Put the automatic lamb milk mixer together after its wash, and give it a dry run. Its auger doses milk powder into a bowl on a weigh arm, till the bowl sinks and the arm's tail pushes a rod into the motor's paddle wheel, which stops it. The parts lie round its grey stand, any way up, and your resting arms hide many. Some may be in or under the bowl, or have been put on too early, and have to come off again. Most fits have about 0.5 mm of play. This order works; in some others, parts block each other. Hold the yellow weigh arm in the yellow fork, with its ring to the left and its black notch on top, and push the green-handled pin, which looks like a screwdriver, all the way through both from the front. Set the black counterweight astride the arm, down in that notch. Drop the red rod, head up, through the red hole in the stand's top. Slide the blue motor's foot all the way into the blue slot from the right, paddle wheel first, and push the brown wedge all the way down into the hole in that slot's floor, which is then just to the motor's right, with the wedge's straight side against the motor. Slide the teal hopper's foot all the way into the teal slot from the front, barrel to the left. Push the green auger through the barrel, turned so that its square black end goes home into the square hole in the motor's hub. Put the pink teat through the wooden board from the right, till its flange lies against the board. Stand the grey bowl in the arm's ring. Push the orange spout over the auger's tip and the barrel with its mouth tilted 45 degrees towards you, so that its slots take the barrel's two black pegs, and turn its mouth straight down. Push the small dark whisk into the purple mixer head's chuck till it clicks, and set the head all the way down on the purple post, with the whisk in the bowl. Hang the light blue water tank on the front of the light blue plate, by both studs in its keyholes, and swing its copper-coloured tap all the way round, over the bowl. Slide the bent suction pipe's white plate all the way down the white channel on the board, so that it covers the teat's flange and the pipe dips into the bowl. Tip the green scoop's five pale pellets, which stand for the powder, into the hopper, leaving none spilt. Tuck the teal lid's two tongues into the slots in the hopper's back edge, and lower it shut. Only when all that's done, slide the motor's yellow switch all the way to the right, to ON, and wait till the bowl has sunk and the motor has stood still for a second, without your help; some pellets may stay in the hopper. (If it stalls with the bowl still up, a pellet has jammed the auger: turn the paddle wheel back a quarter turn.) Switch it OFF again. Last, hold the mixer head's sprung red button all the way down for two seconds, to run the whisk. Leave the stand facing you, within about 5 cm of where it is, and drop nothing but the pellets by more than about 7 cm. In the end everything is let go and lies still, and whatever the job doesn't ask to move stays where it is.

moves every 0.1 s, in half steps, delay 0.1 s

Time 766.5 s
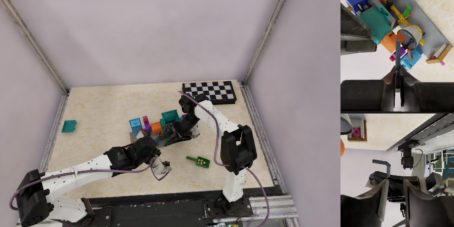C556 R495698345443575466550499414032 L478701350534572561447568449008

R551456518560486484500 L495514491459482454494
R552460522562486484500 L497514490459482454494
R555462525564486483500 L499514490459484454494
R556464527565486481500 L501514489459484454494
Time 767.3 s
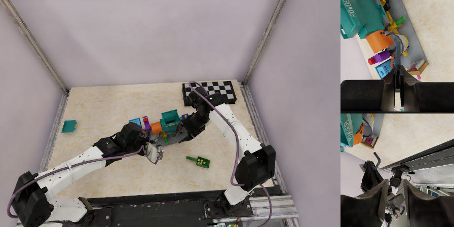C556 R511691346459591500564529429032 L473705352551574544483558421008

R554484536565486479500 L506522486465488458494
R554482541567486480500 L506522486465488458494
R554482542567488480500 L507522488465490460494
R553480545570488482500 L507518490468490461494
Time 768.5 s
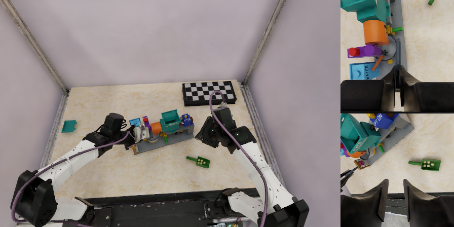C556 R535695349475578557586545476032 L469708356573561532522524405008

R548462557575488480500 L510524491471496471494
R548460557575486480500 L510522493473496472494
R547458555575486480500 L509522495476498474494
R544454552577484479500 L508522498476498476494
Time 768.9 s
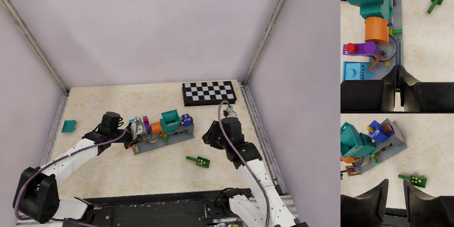C556 R544698352479564574591541491032 L469709357578555530529512405008

R539454547578480481500 L504526505480500481494
R534450546576480482500 L503528510485502486494
R521444542564482485500 L506522505489504491494
R502436537549484490500 L506516507493504492494
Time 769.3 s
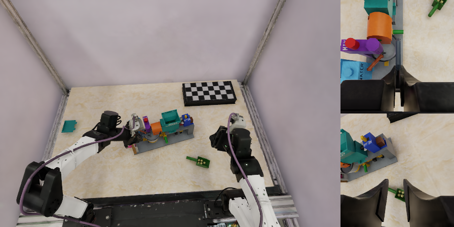C556 R553701355480546586594534504032 L467712359580553529532503405008

R491430532540486495500 L506510513495506491494
R491440528530490497500 L505508517497506490494
R492450523525494499500 L504508520500504492494
R495454520522496498500 L506508513500506494494
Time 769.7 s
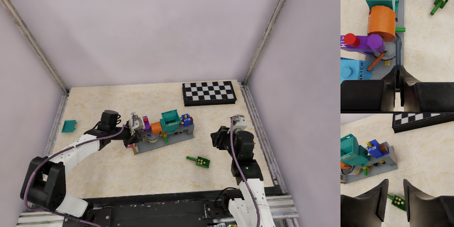C556 R553697357476537590594530513032 L467714361580553528533500405008

R497460520520498498500 L507506510502506493494
R498466515516498499500 L509504510502508493494
R499474511513500500500 L507508510502506493494
R500482506506500500500 L507508510502508493494
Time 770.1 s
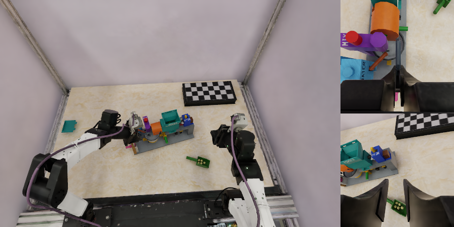C556 R552694359475531592595528516032 L466716363580554527533499406008

R499490504 L507506508504506493494
R501496502 L508502506504506493494
L509498504504506493494
R502494499 L510500499502508493494
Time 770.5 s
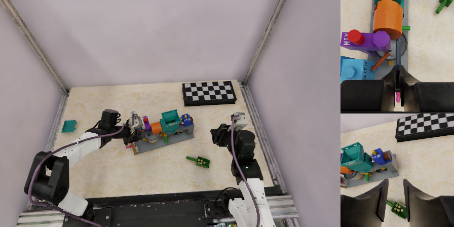C556 R552693360475529592594528517032 L466717364580553528533500406008

R502494499 L510500497500508494494
R502494499 L510502497500508494494
R502494499 L508502498501506496494
R500494500 L506500500
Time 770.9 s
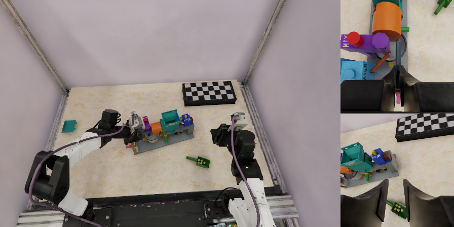C556 R552693360475529592594528517032 L466717364581552526531500405008

R499496498
hold
R501504498
R504504499
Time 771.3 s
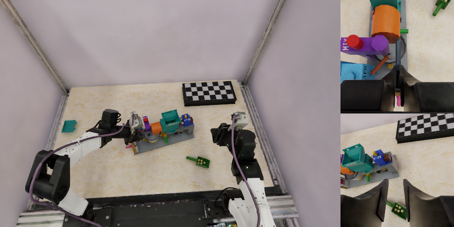C556 R552692360475529592594528517032 L467717364582550526530500404008

R501504498
R501504498
hold
hold
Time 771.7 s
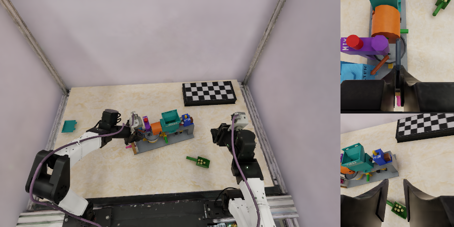C556 R552692360475529592594528517032 L467717364582550526530500404008

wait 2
L498502499
L498504499
L498506499
L496506499498498501494
L496510499
L496510499
L496510499
L495508497
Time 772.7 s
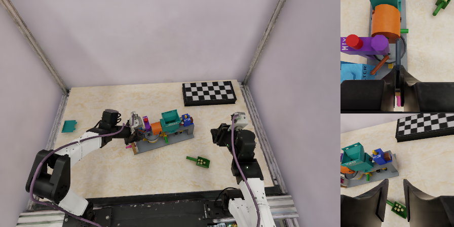C556 R552692360475530592594528517032 L467717364582551525530500404008

L495508497
L493508498
L495508497
L496508495
L498510492
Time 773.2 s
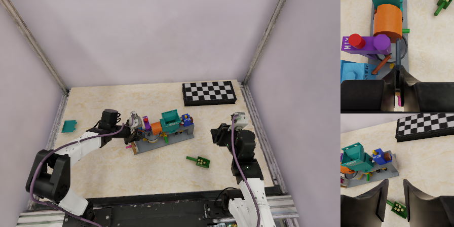C556 R552692360475530592594528517032 L467717365582550526530500405008

L498508494
L499504496
hold
hold
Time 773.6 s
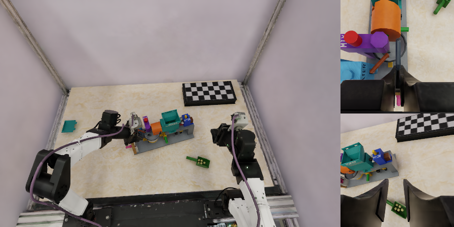C556 R552692360475530592594528517032 L466718364582551526530500405008

L500502500
L500504500
L500506500
L500508500
L500510500
L500510500
L500510500
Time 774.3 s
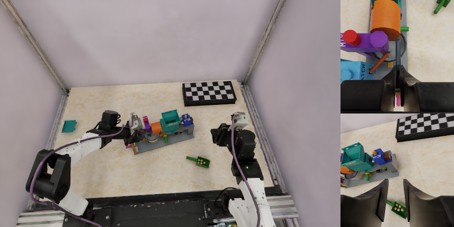C556 R552692360475530592594528517032 L466719364582551526530500405008

L501510502
L501508502
L501506502
L500506500
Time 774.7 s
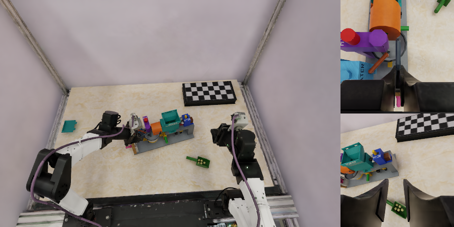C556 R552692360475530592594528517032 L466720364582551526530500405008

hold
hold
hold
hold
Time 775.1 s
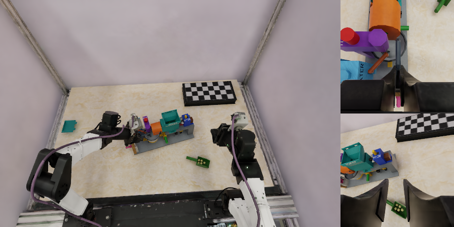C556 R552692360475530592594528517032 L466720364582551526530500405008

hold
L504500501
L508500500
L508500500
L509500502
L507502504
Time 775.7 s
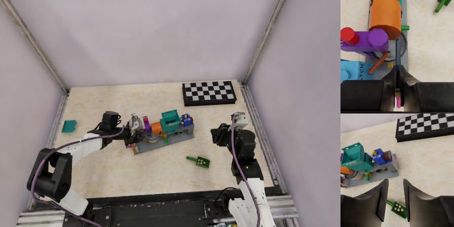C556 R552692360475530592594528517032 L467720364582551526530500405008

L507506504
L506508505
L504508505
L501510504
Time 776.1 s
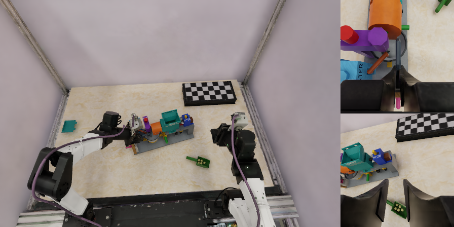C556 R552692360475530592594528517032 L467721364582551526531498405008

L501510504
L501516504
L501520504
L501516504
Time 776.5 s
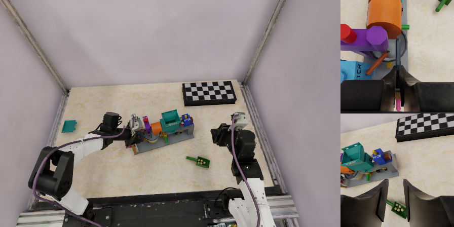C556 R552692360475530592594528517032 L467723364583550526531498405008

L501514502
L501514502
L501512502
L501516502
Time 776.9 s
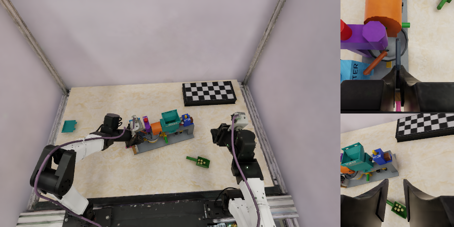C556 R552692360475530592594528517032 L467725364583550526531498405008

L501516502
L501514502
L501514502
L502514501
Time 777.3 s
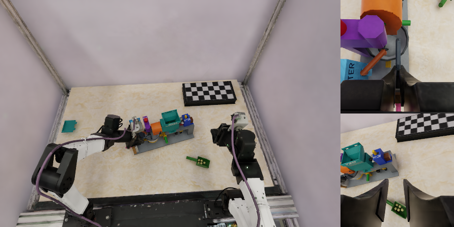C556 R552692360475530592594528517032 L467728364583550526531498405008

L502512501
L502510501
L501506502
L500500500500500500493
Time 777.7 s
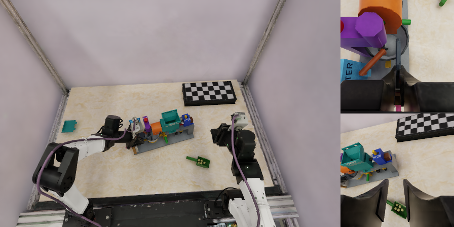C556 R552692360475530592594528517032 L467728364583550526530498405008

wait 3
L501502498
L501502496502500501493
L499502496
L495502497
L493502496
L493504496
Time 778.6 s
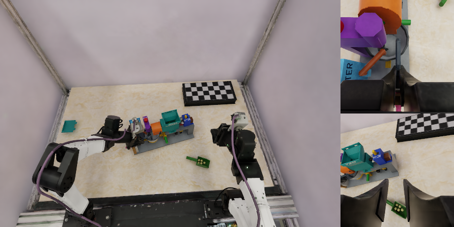C556 R552692360475530592594528517032 L467728364583550526530499405008

L493502496
L493504496
L497504497
L503502495
L501502496
L501504496
hold
L498504499
L498502499
hold
L499504498
L498502499
L499500498
L501498498500500500493
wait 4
L502498499500500500526
L504498499499500498526
L504498499499502498523
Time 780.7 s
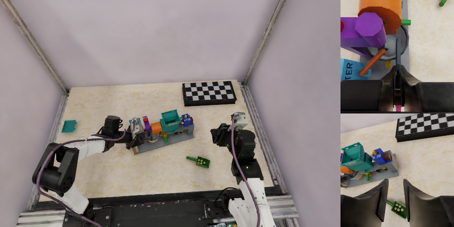C556 R552692360475530592594528517032 L467729364583549526530499405020

L504494499
L504494501
L504494501
L504494501
L502494501
L502494501
L502494501
L502494501
L502494501
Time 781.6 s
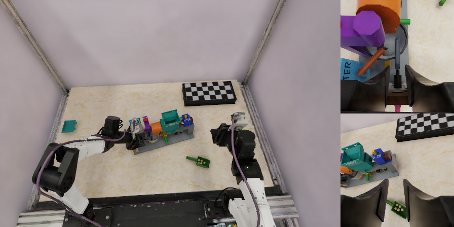C556 R552692360475530592594528517032 L467729364583549526530499405032

L502496501
L501496504
L501496502
hold
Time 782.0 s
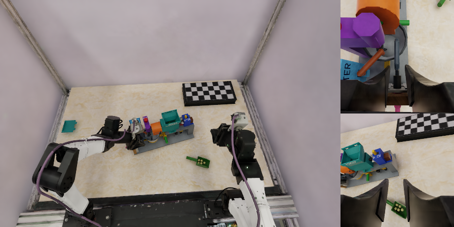C556 R552692360475530592594528517032 L467728364584549525529499404032

hold
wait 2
L494496500
L489492499501498502500
L487482498
